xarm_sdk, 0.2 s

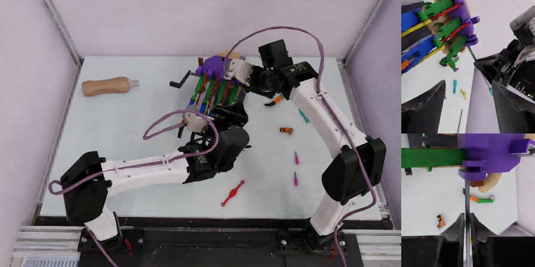R 423 -146 230, 56 30 -78, 83 -26 49, 6. L 306 -53 263, 99 -1 -17, 15 -42 89, 62. Camera -174 18 958, 51 2 -86, 2 -100 -1
right.set_servo_cartesian([423.1, -146.2, 230.4, 147.6, -23.2, 86.5])
right.set_gripper_position(55)
left.set_servo_cartesian([306.4, -52.6, 263.1, 100.6, -24.6, 84.8])
left.set_gripper_position(609)

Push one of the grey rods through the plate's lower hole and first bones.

right.set_servo_cartesian([424.3, -148.0, 226.2, 147.1, -25.5, 87.5])
right.set_gripper_position(0)
left.set_servo_cartesian([306.5, -52.3, 263.0, 100.6, -24.6, 84.8])
left.set_gripper_position(617)
